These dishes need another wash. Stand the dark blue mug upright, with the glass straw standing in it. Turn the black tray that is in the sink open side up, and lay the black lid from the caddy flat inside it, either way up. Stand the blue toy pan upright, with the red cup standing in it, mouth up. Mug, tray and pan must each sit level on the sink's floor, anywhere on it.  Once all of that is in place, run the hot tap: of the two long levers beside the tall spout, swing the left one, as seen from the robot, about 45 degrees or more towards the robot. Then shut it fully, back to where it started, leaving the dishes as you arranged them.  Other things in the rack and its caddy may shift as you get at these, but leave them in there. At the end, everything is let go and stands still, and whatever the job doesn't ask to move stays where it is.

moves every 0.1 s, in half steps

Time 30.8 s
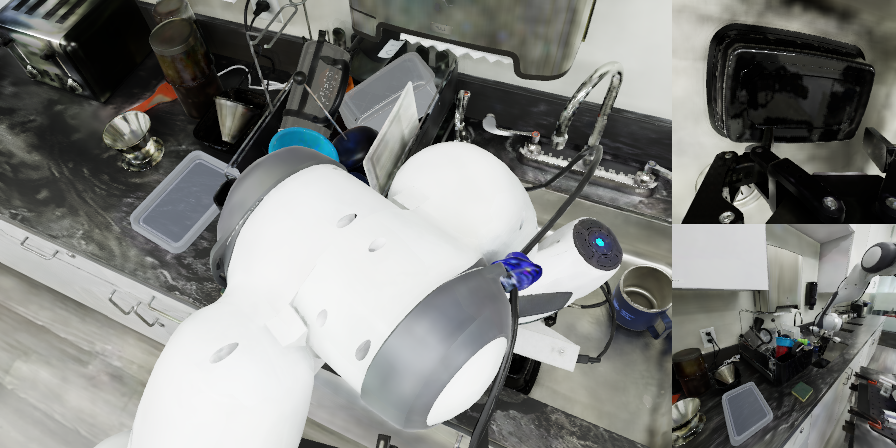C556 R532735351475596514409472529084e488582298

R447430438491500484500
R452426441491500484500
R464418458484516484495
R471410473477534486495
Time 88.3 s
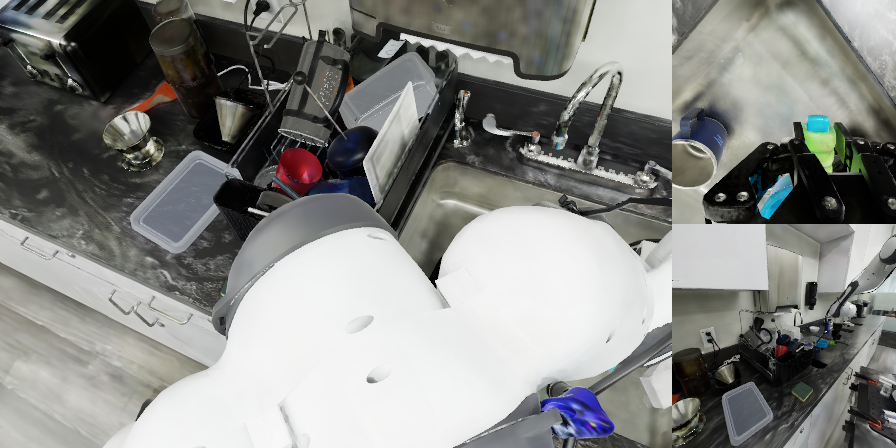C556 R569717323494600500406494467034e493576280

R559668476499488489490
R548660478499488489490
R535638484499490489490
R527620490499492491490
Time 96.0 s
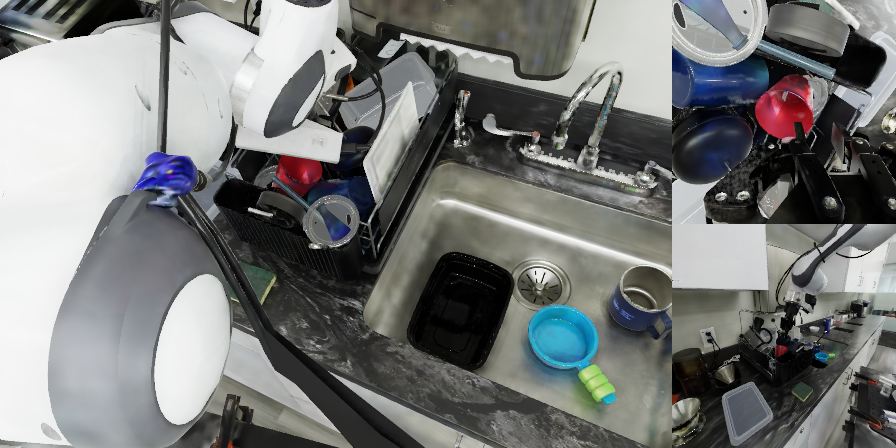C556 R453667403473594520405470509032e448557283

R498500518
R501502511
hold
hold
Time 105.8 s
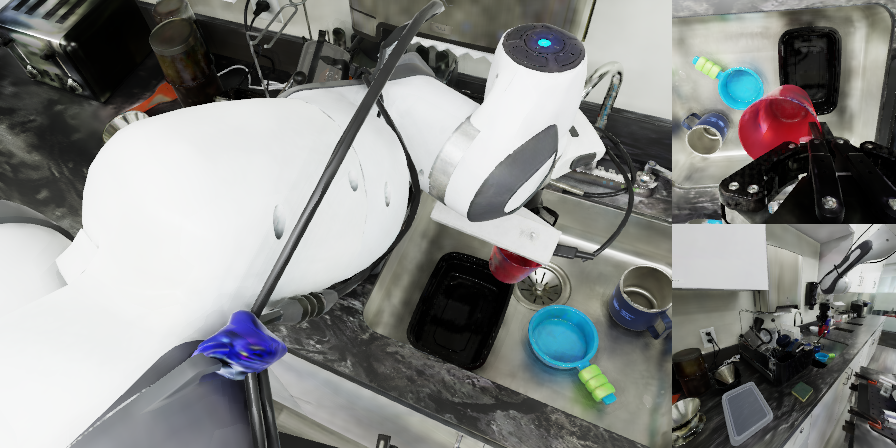C556 R533675356501600506416498554005e458557275

R639638495489522488495
R628646497489522488495
R617654498489520488495
R596664499491518490495
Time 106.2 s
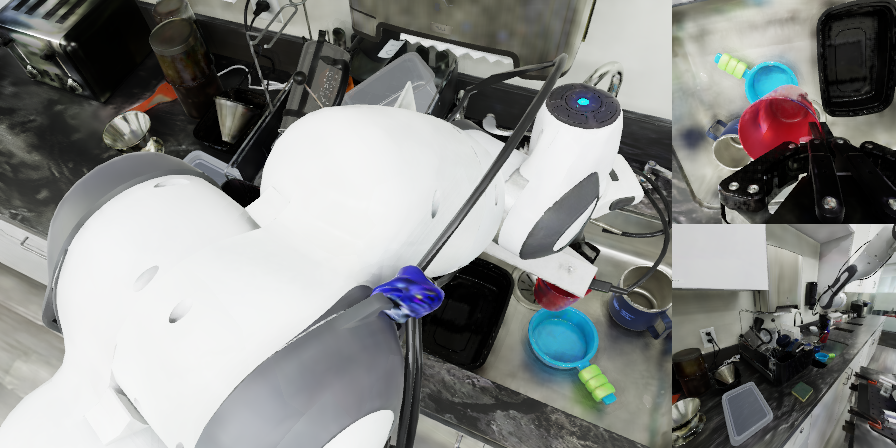C556 R550696353507600501421505561005e473565285

R578672499491516490495
R559668501492514493495
R546660503494512494495
R533642507494510494495
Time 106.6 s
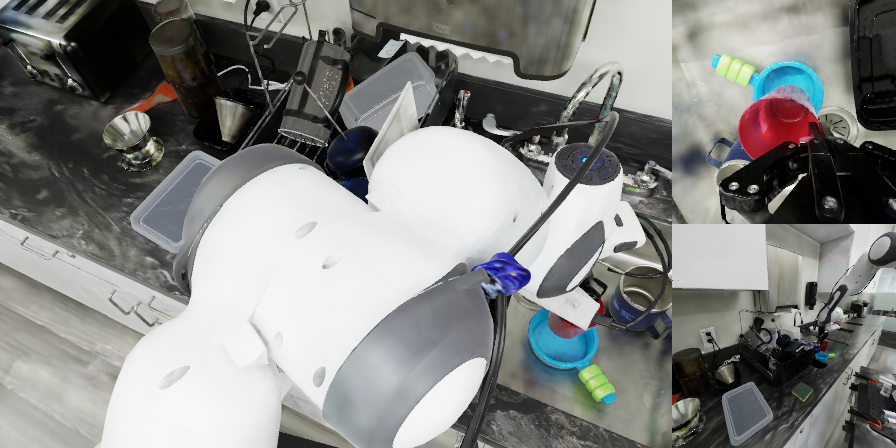C556 R557717351509600499424507565005e485576294

R526626509494508494495
R518606510496506494495
R513592513495504496495
R511576510497502497495
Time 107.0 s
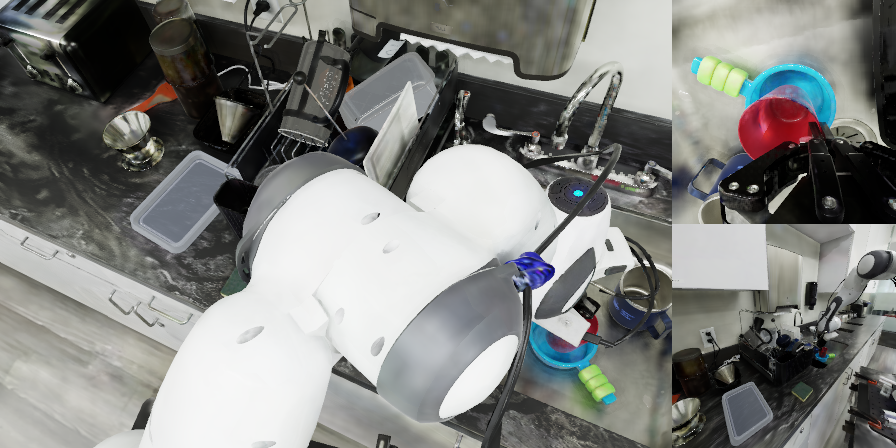C556 R559735352509600498426508567005e492587301

R509564510495502496496
R510548508497502497495
R508538507497502497495
R506524506498502495495
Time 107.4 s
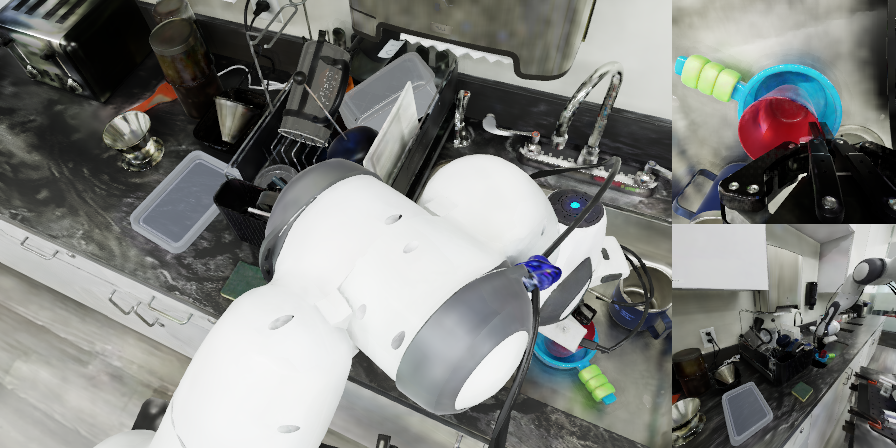C556 R560742352509600498426508567005e494592303

R505516504498502495495
R505516504497502497495
R503516503495502496495
R503516503495502496524
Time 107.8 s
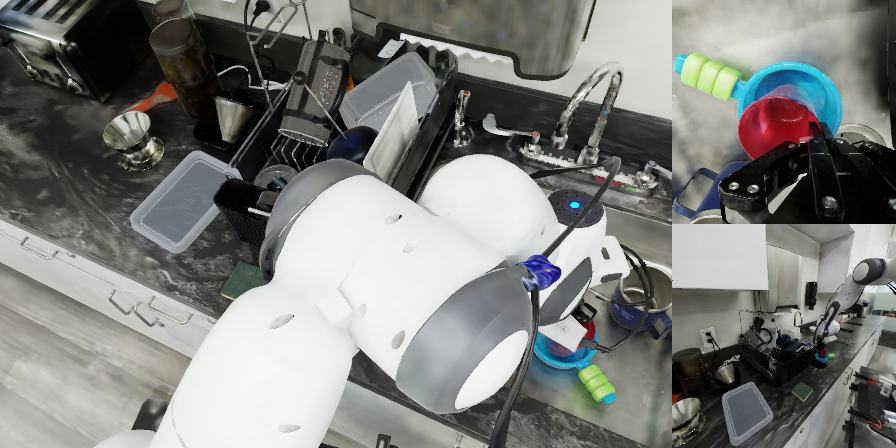C556 R560742352510599498426509567006e494592303

R503516503495502496524
R502514501497502497522
R502508501498502499512
hold
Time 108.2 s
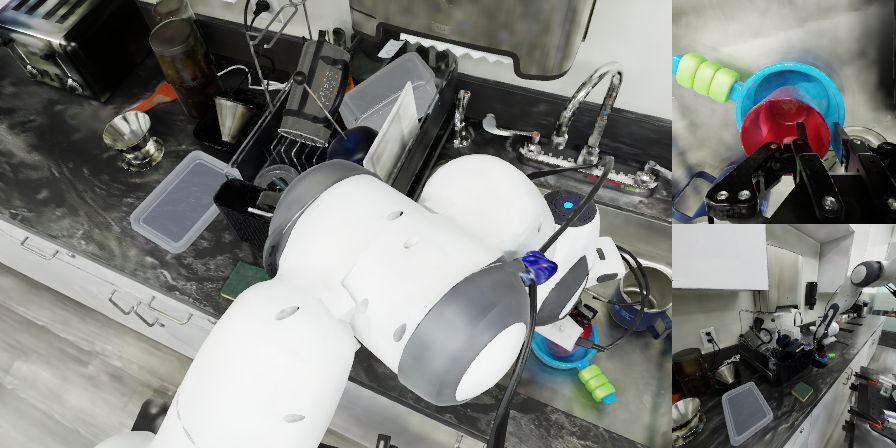C556 R560744353511599496426511567029e494594305

R502496501
R500494500
R497494497
R495496496
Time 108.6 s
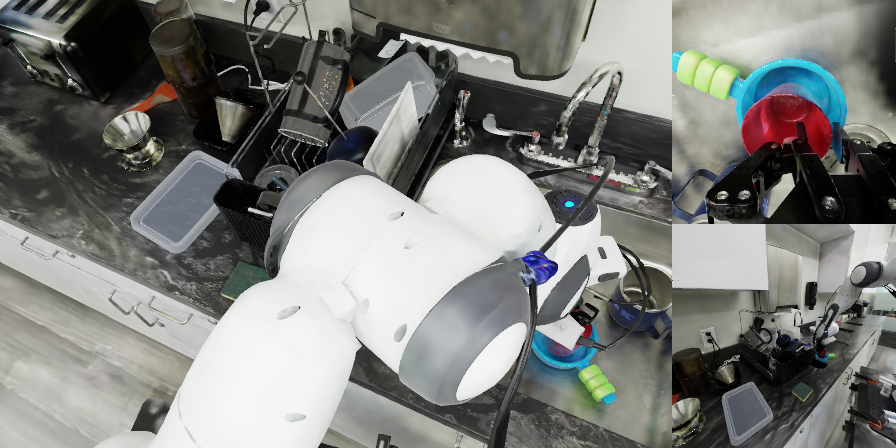C556 R561744353511599497427511567029e494595305

R495496496
R495496496
R495496496
R495496496
R495496496
R495496496
R495496496
R497496497
R496496499
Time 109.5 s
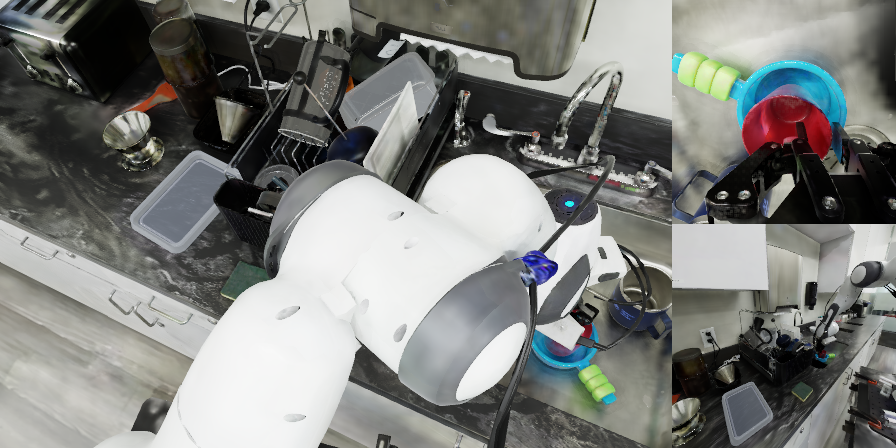C556 R561744353511599496427511567029e494594305

R496496499
R496498499
R496500499
hold
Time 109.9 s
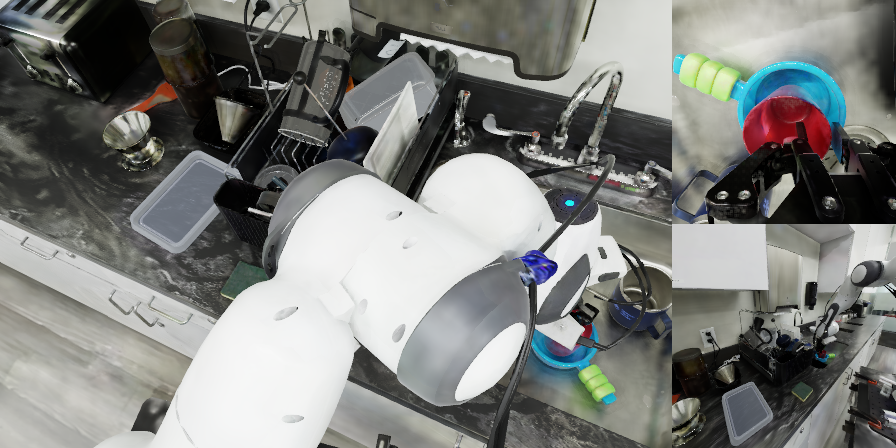C556 R561744353511599496427511567029e494594305

hold
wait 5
R502490501
R502482501
R496456501501500498500
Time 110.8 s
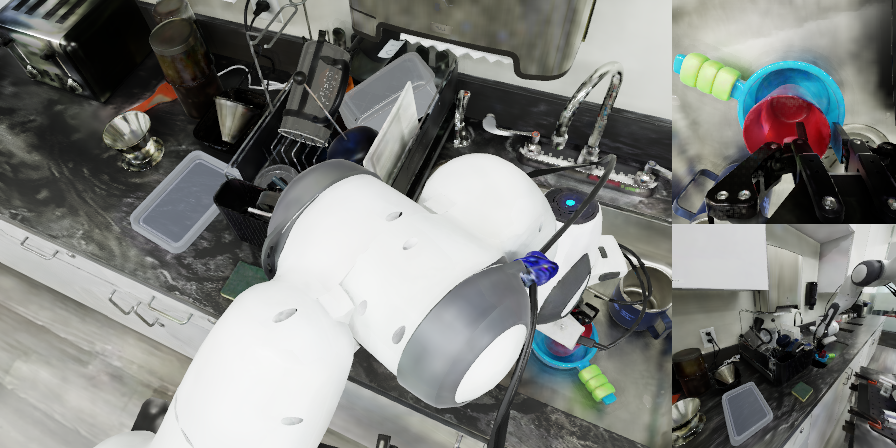C556 R561743353511599496427510567029e494594304

R488436498499500496500
R469400492498498493500
R451374488497498490500
R428348482497498484509
